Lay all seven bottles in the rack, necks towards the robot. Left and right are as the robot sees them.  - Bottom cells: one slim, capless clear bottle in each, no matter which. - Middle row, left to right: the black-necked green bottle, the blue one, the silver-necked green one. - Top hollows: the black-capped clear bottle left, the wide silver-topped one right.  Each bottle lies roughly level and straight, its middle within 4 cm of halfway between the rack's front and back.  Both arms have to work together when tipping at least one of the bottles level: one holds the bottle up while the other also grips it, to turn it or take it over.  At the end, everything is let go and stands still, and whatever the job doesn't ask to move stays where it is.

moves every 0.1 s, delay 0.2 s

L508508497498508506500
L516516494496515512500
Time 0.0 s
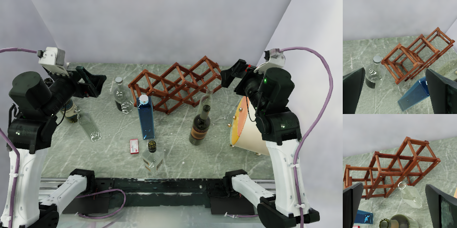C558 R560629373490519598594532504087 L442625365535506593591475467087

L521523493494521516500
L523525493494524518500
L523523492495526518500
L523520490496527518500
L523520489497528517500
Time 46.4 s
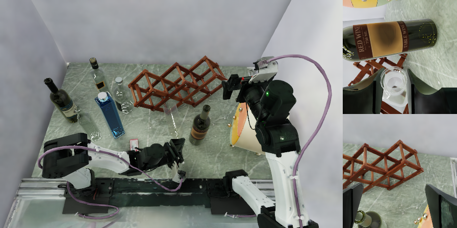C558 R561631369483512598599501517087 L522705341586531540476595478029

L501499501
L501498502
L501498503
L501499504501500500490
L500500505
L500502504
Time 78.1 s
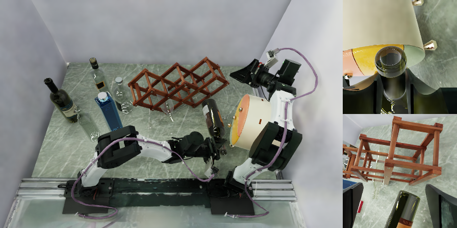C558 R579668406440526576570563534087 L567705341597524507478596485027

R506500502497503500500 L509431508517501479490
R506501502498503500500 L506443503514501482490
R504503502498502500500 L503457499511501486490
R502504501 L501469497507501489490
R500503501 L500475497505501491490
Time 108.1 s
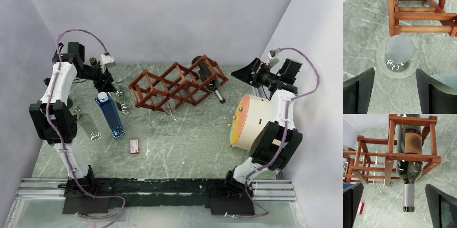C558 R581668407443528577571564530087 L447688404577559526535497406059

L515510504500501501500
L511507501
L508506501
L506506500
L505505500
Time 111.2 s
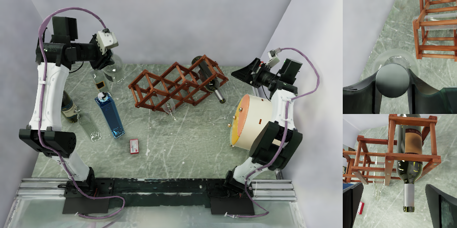C558 R581668407443528577571564530087 L453638403565546561543544421030

L522358497564489500490
L518364496564487499490
L516369494563487498490
L514373491563486498490
L517385493559486498490
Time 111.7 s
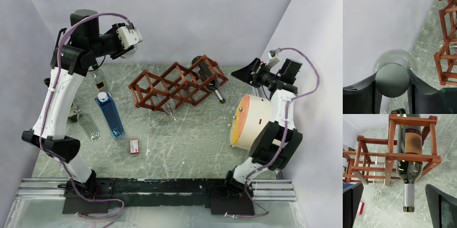C558 R581668407443528577571564530087 L471623404560529574540570441030

L520395497556485498490
L523401494554486497490
L524403492552486495490
L528410492550486495490
L531417494547487494490
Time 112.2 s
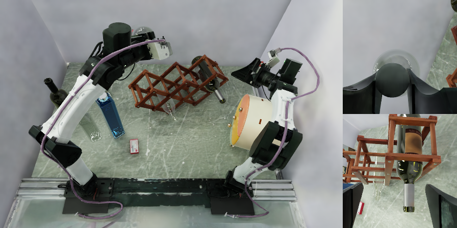C558 R581668407443528577571564530087 L490623404556517581530587461030

L531427495544487494490
L529434495541488494490
L525438494539488494490
L521437493537489493490
L518433491537489491490
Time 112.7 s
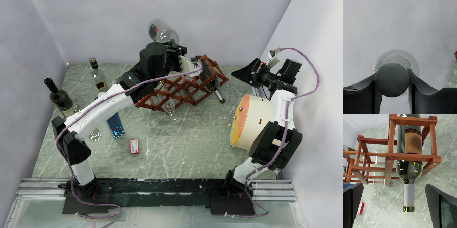C558 R581668407443528577571564530087 L514629403554507584519596480030

L516429489537490490490
L515427487537491488490
L516426485536491487490
L517432485535492487490
L519435485534493487490
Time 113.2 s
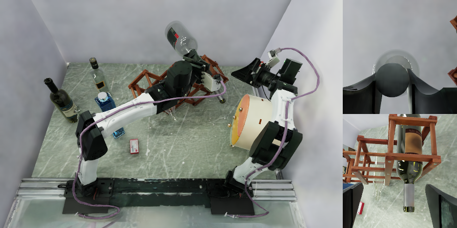C558 R581668407443528577571564530087 L532639402553500585509599495030

L517449486530495488490
L516461488527497489490
L503457491523497488490
L493451494522497487490
L486448497518497488490
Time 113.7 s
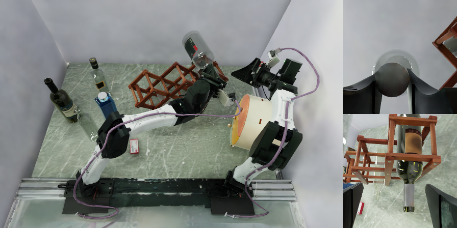C558 R581668407443528577571564530087 L550655400555497583499600504030

L485446498516497488490
L485439498516497487490
L484435498516497486490
L484435498516497486490
L484434498517497486490
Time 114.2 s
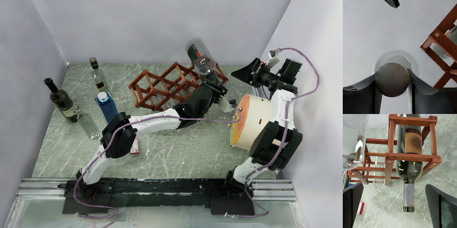C558 R581668407443528577571564530087 L551661400555500583496600503030

L484434498517497486490
L484434498517497486490
L490471501507497492490
L497508503497498499490
L498509502496498498490
L499506502497499498490
L499496502500499495490
L498488502503499493490
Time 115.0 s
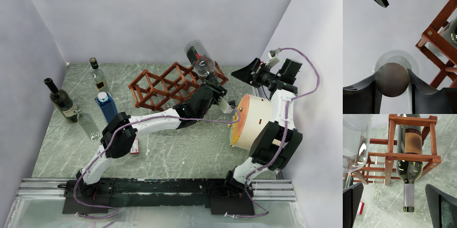C558 R581668407443528577571564530087 L551666400555507583491600497030

L498483502505499492490
L499481502506499492490
L499481502506499492490
L499481501506499492490
L498482501505499493490
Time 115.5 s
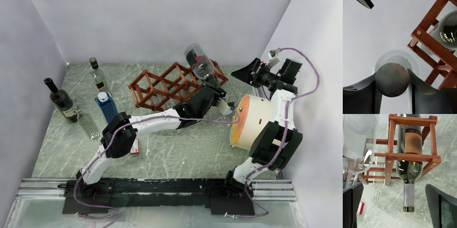C558 R581668407443528577571564530087 L550667400554509583490599496030

L498484501505499494490
L498487501504499495490
L498491501503499497490
L499495501
hold
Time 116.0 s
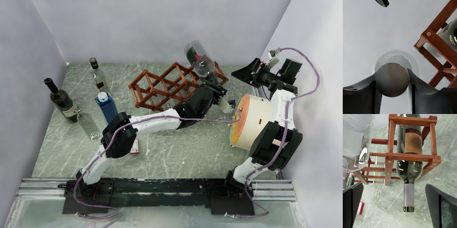C558 R581668407443528577571564530087 L550663400554501584497600500030

hold
L501502500
L501502500
L501502500
L498506503500502497490
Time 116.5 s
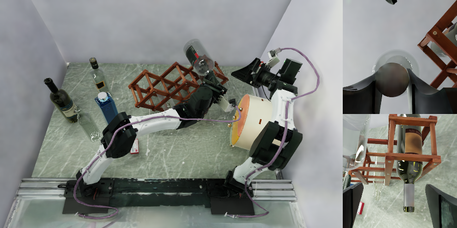C558 R581668407443528577571564530087 L550662400553500585498600501030

L495510506501503494490
L492521508501502494490
L492526509500502495490
L493523507500502495490
L497521505500502495490
L500516501500502495490
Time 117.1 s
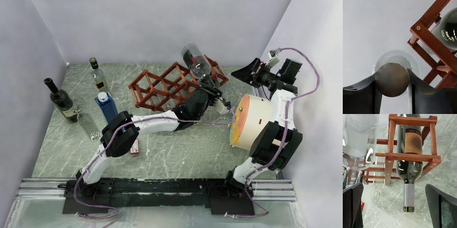C558 R581668407443528577571564530087 L547672403553501585497600501030

L502511499500502496490
L503507498500502496490
L503503497500502496490
L502500498500502496490
L503501498499502497490
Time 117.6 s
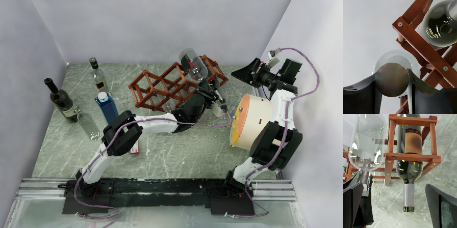C558 R581668407443528577571564530087 L546677403553501585497600501030

L501535497490501503490
L500570497481500509490
L500569497481500509490
L499565497482500508490
L497561498483498507490
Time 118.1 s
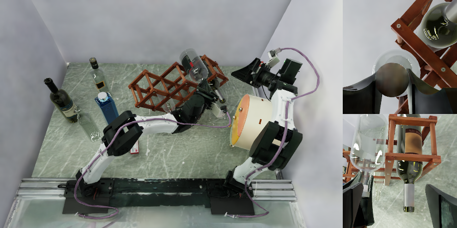C558 R581668407443528577571564530087 L547679403555502583496600500030

L497561498483498507490
L497561498483498507490
L497561498483498507490
L498529499492499502490
L500495499502500496490
L500494499501500496529
L500496500501500497529
L500496500500500498528
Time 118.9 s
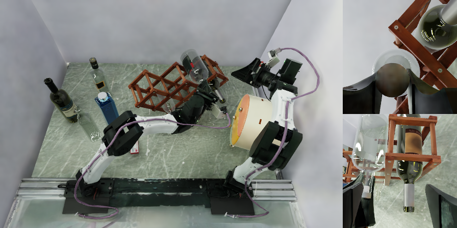C558 R581668407443528577571564530087 L547679403555499584499600501042

hold
L501504499
L501504499
L501504499
L501504499
L501504499
L501504499
L501504499
L501503499
L501502499
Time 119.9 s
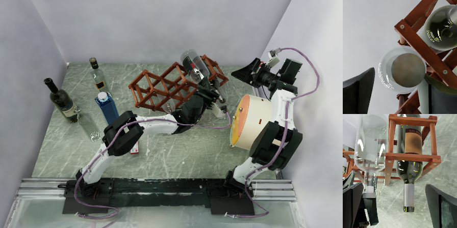C558 R581668407443528577571564530087 L547678403555498584500600502058

hold
hold
L500497500
L500497500
L500496500
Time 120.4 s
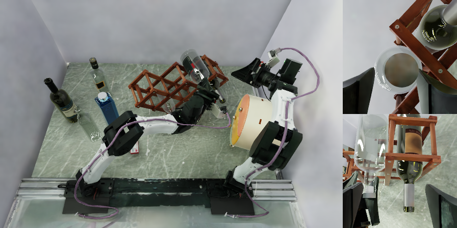C558 R581668407443528577571564530087 L547679403555500584499600500058

L500496500
L500496500
L500497500
L500496500
L500496500
L500497500
L500497499
L500497500
L500497500
L499497500
L500497500
L500497500
L500497500
L500497500
R505501494498506495500 L495496493501499498516
R510502487497513490500 L491494486501499498516
R511492478499517484500 L486495480501499498512
R510480469502519481500 L483496476
R511471467505520479500 L484501472499500498500
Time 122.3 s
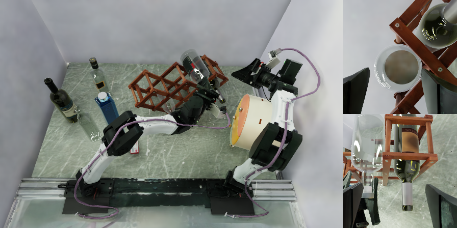C558 R582668405450532580576561523087 L544679402554500584499600500073

R513472466505521478500 L485509471496500499500
R514478466504522479500 L472512474489500498500
R516483467503522480500 L459511478484500497500
R518483467503523480500 L443499481480499494500
R519479466504523479500 L436489483478499491500
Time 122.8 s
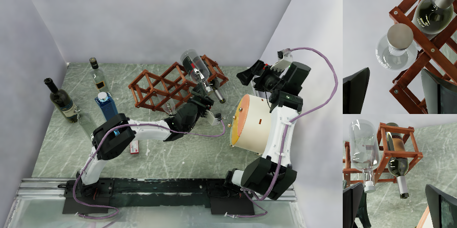C558 R585651390480530593593535508087 L535679390555506583501600492073

R520473465505523479500 L431486486476498490485
R521469463506524479500 L429493489474498491485
R520468463507523480500 L432505487473499493488
R519465464508522481500 L435514484471501495500
R514468470508517485500 L438511483471502494500
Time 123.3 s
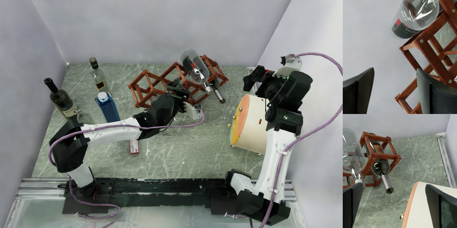C558 R587641377505523597599514491087 L510662386554510584521595476059

R511472476508513489500 L439503482472502492500
R509483487504509493500 L440504479472502491500
R509491495502507496500 L442504477471503490500
R508495500500505497500 L443504475471503489500
R507498502499504498500 L444504473470503488500
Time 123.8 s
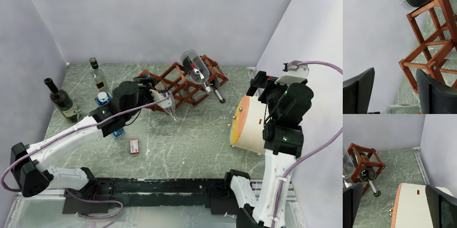C558 R588631367519511598598502481087 L480650380555521581539580454059

R506498502499503498500 L447507469470503487500
R505497502500503499500 L450509466470504486500
R504497502 L453514462470504485500
R502497502 L455516460471504485500
R501497501 L458528458471503484500
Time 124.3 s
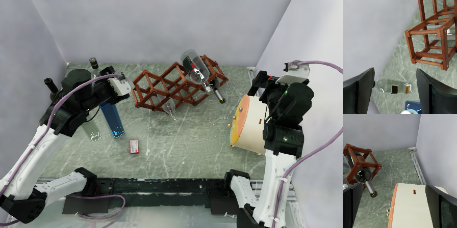C558 R589631367522512597598501478087 L455642373554526580554561443059

R500497500 L460538457472503484500
R500498500 L463548459473500482500
R500498500 L467551461475498480500
L470557467478497478500
L471560473479495476500
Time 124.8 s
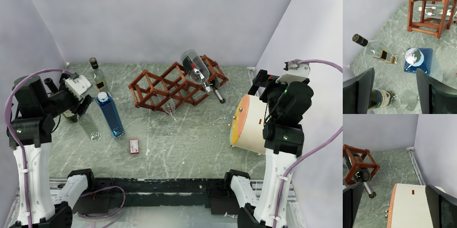C558 R590631367523512597597500477087 L430647360547533582573538443059

L467556480484490474500
L463552487487486474500
L477548492490490476500
L493544495492495479500
L507531498495502483500
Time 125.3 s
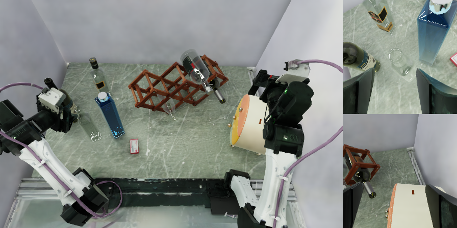C558 R590631367523512597597500477087 L410664352530539587592514462059

L509519500497503487500
L508508501500504490500
L508506501500504491500
L507507502500504491500
L506508502499503491500
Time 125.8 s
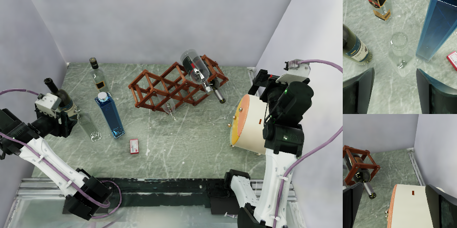C558 R590631368523511597597500477087 L411670351532540586593506463059

L506507501499503492500
L505505500499502494500
L503503500499501496500
L502502499
hold
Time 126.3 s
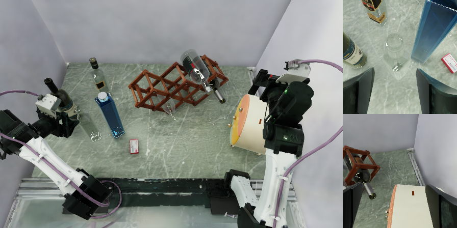C558 R590631368523511597597500477087 L412671351537538585592500460059

hold
hold
hold
hold
L494502512501496502500
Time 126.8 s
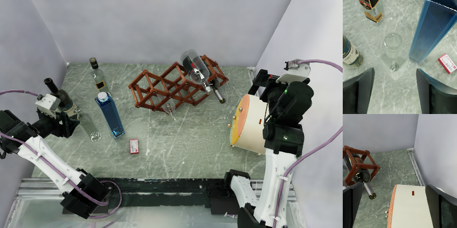C558 R590631368523511597597500477087 L413672351538538584592497460059

L490503525501492503500
L496507532502493503500
L500506534502495504500
L499504531502494503500
L498503529502494502500
L499502524501495502500
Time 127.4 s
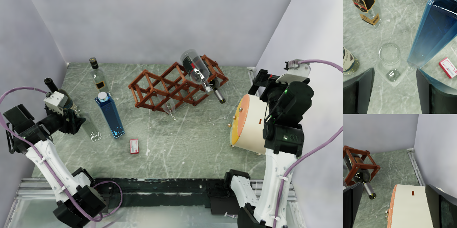C558 R590631368523511597597500477087 L417677358540538583591496458059

L500502520501497502500
L496499515502496502500
L493498511502496502500
L492497508502495503500
L492496507502496503500
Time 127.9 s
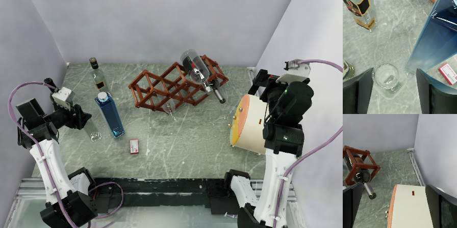C558 R589631368523511597597500477087 L419679363542539582590495457059

L493496507502496503500
L493496507502496503500
L494496506502496503460
L496497504501498502460
L498499502501499501460
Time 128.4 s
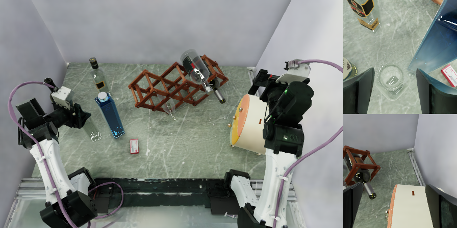C558 R589631368523511597597500477087 L418678364539538584591497459048

L499499501500500501472
L500499501500500501472
L500499500500500501472
hold
hold
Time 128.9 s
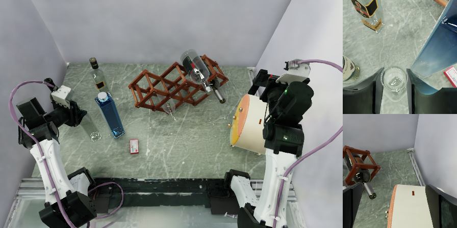C558 R589631368523511597597500477087 L418678365537539584592498460029

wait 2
L507477496503505502490
L515456492505509503490
L521444483503510504490
L526436476503511505490
L533438469502511506490
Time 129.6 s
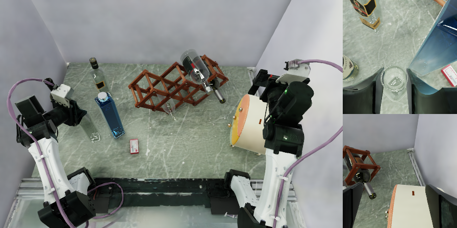C558 R589631368523511597597500477087 L419673364539541583591497458029

L537445464500511505490
L543449466501513504490
L545450469503514503490
L544450482508514503490
L541449492513512501490
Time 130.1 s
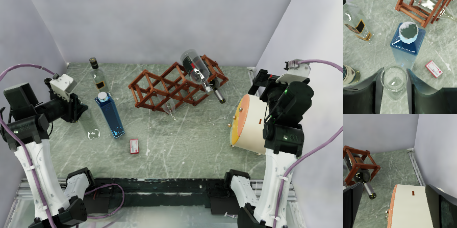C558 R589631368523511597597500477087 L432650353548542577583506445029

L537453498514510499490
L535453502516508497490
L535452507518507496490
L538451510520507495490
L541457513520506494490
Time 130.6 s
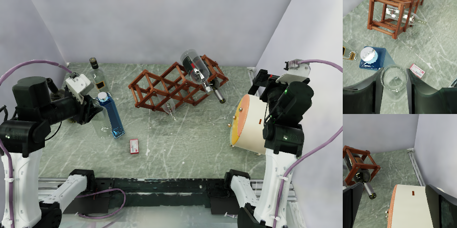C558 R589631368523511597597500477087 L450641347563539567569511428029

L544462515520505493490
L548459515524505492490
L552457516527504492490
L558453512531504491490
L564450511534504490490
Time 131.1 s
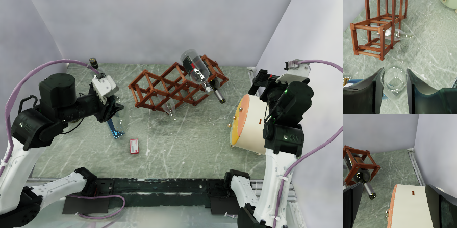C558 R589631368523511597597500477087 L472639347575534557553522418029

L570455508537504490490
L574460506538503490490
L573466504538502491490
L571467502538501491490
L565468501538500490490
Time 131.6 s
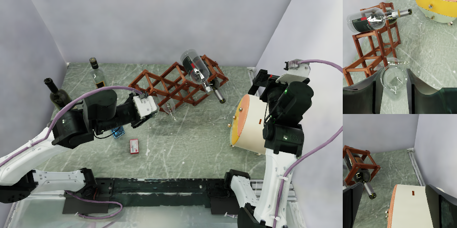C558 R589631368523511597597500477087 L499642343583524551538544418029

L561468500538499490490
L555471500538499490490
L552473500537499490490
L547479502536498491490
L543483502535498491490
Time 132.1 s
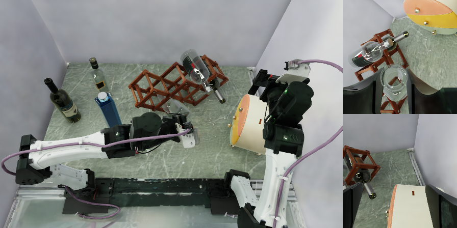C558 R589631368523511597597500477087 L527652339586514549525571434029

L537489505535498492490
L532494507534498493490
L527498512534497494490
L524500516534497494490
L521503517533497495490
